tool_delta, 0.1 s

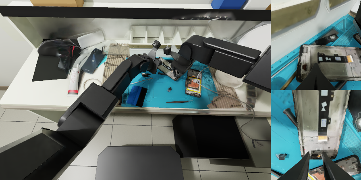R 208 477 365, -1 100 1, 71 0 70, 24. L 121 482 435, 66 57 50, 68 -15 -72, 0. Base. Camera 509, 0 87 50, 100 0 0

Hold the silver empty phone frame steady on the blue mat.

R498498505500500499499 L489496501501497499500 B500500500
